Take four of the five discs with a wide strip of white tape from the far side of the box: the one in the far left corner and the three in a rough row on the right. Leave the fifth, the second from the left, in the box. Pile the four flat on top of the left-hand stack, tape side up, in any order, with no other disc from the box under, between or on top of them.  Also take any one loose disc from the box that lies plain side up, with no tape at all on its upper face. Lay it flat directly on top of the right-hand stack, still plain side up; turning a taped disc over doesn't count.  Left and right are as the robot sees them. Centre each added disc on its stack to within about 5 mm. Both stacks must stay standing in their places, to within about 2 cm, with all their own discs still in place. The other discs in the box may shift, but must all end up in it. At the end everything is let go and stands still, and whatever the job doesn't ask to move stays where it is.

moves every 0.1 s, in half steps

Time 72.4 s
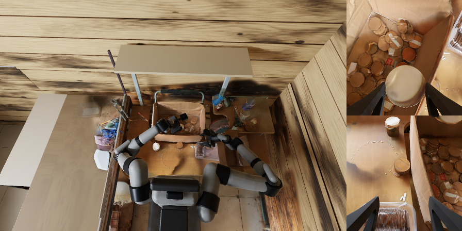C561 R536788364420559510512499599059e603719282 L505782386548585521538502407048e421749325

L517518361496514500500
L498570380496488500500
L485600399498468496500
L475622447498448494500e525620365
L473624487498438492500e543600370
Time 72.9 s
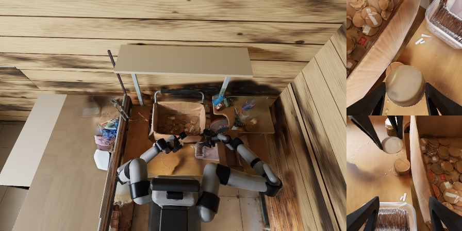C561 R536788364420559510512499599059e603719282 L503799361546584529551502414048e421771303

L485598515502446492500
L495582512500456494500
L504554506498470496500
L502534506500478500500
L502514504500490500500e529514478
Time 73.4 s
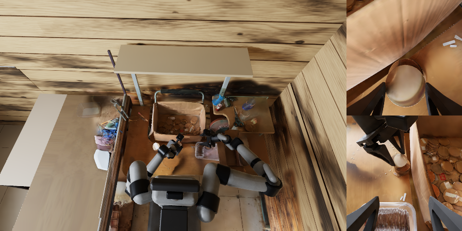C561 R536788364420559510512499599059e603719282 L502816364536582544578500437048e433784286

L500504502e515508487
L502502496
L498502496
L500500494
L500502494
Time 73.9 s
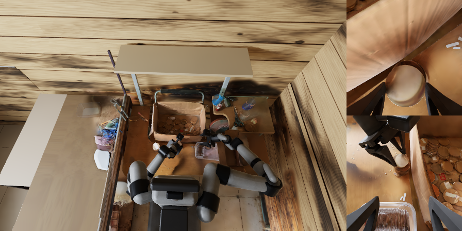C561 R536788364420559510512499599059e603719282 L501817365535582545579500438048e435785285

hold
hold
hold
L504500502
L508500506
L510502507
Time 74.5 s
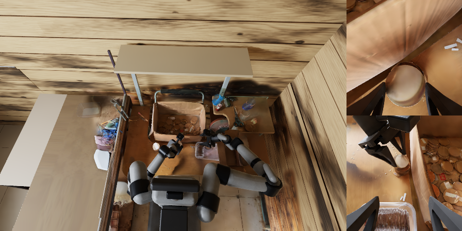C561 R536788364420559510512499599059e603719282 L502817366535582545579500439048e436785285

L508506506
L506506506
L506502504
L504500504e508504494
L502498504e508504494
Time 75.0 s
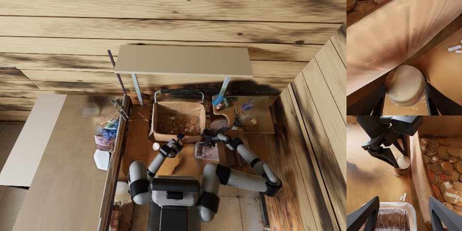C561 R536788364420559510512499599059e603719282 L502818367534582545579501439048e437785285

L504500500
L504502496
L504500498
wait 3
L504502498
L506504494
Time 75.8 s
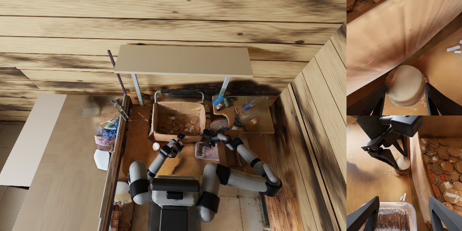C561 R536788364420559510512499599059e603719282 L503818366535582545579500438048e438785285

L504502496
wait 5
L496500504
L494500506
L494500506
L496498504
L496498504
hold
hold
hold
hold
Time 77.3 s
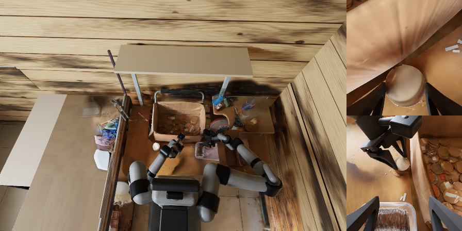C561 R536788364420559510512499599059e603719282 L503819366535582545579500438048e438785284

hold
hold
L500500500500500500514
L500500500500500500512
L500500500500500500508
hold
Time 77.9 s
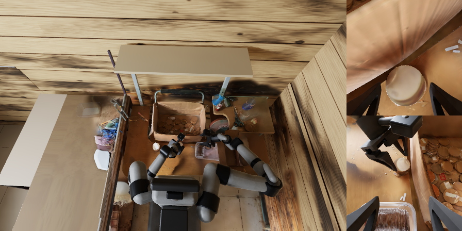C561 R536788364420559510512499599059e603719282 L503819366535582545579500439059e438785285

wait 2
L500484498
L498470496
L483446483496522504500
L472432471493544510500
L461444474493552516500
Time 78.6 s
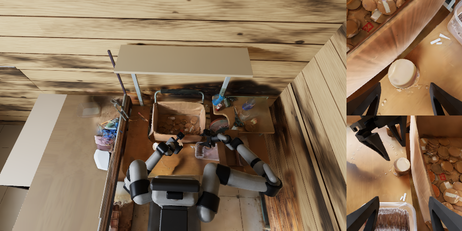C561 R536788364420559510512499599059e603719282 L501807363541584535566499425059e429780292

L459468474493550516500
L469484476495538512500
L477488487499524510500
L490496493498512504500e469458524
L500500492e485476513
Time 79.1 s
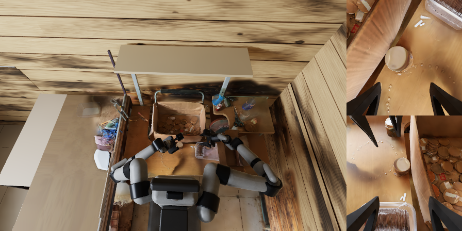C561 R536788364420559510512499599059e603719282 L497802359544587521545499411059e413765304

L492504500
L494506498
L496506498
L496506498
L498504498
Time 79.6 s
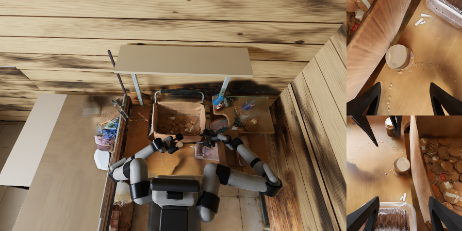C561 R536788364420559510512499599059e603719282 L496803359543588521545499411059e412763304

hold
hold
hold
hold
hold
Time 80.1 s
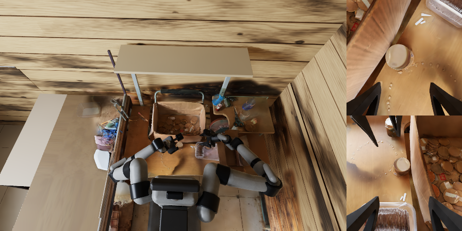C561 R536788364420559510512499599059e603719282 L496803359543588521545499411059e412763304

hold
hold
hold
hold
hold
